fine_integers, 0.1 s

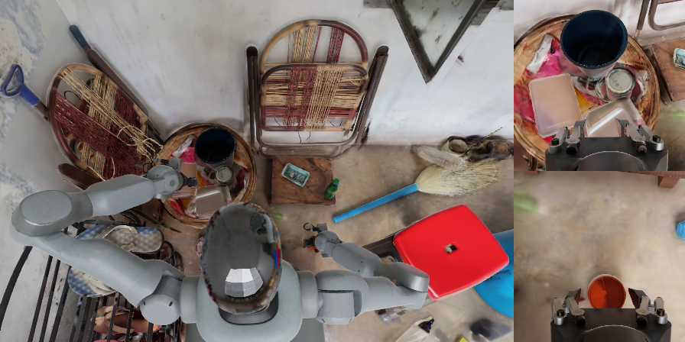R 327 -290 45, 28 4 -96, 12 -99 -1, 71. L 470 252 443, 42 -10 -90, -23 -97 0, 42. Camera -83 -30 1608, 46 1 -89, 1 -100 -1
32740,-28984,4530,-30822,-1826,-4376,7063,46967,25226,44342,29907,-3506,6819,4233

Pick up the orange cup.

32439,-29167,4431,-30892,-1977,-4247,2879,46989,25218,44371,29895,-3499,6832,4338
